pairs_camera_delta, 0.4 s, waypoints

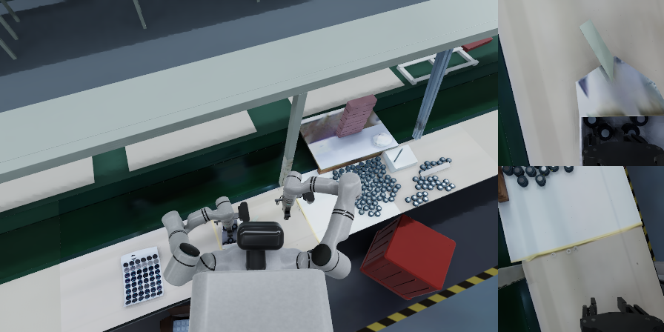R 173 224 1341, 1 51 86, 9 85 -51, 42. L -96 329 1414, 1 51 86, 14 85 -51, 36. Camera 1409, -2 -51 -86

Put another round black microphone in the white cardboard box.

R: position x=+0 y=+0 z=+0 rotation rx=+0.0 ry=-0.1 rz=+0.0 grip=+1 | L: position x=+1 y=-9 z=-27 rotation rx=+0.1 ry=+0.2 rz=+0.0 grip=+8
